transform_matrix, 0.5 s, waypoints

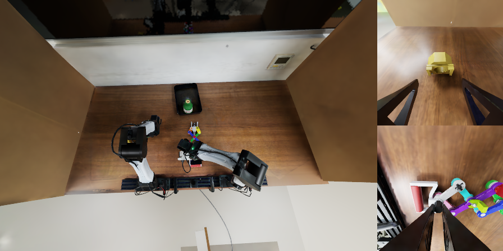R 145 -12 50, 3 -2 -100, 100 3 3, 15. L 296 388 55, -5 88 -47, 100 5 0, 79. Camera 28 26 910, 37 0 -93, -4 -100 -1
right matrix: -0.027 0.999 0.028 0.145 0.999 0.028 -0.024 -0.012 -0.025 0.027 -0.999 0.050; gripper: 0.015
left matrix: -0.023 0.999 -0.049 0.296 0.466 0.054 0.883 0.388 0.884 -0.003 -0.467 0.055; gripper: 0.079

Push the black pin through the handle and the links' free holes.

right matrix: -0.023 0.999 0.025 0.146 0.999 0.024 -0.025 -0.010 -0.025 0.024 -0.999 0.059; gripper: 0.000
left matrix: -0.022 0.999 -0.049 0.296 0.466 0.054 0.883 0.388 0.884 -0.003 -0.467 0.055; gripper: 0.080
